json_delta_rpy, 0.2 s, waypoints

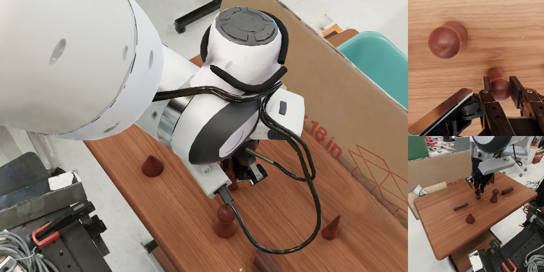R 579 46 49, 0 0 -100, 0 100 0, 28. Camera 326 -242 769, 30 44 -85, 83 -56 0

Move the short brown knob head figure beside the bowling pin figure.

{"arm": {"position": {"x": 1.8, "y": 2.6, "z": 7.6}, "rotation": {"roll": 0.2, "pitch": 0.1, "yaw": 0.1}, "grip": 0.01}}
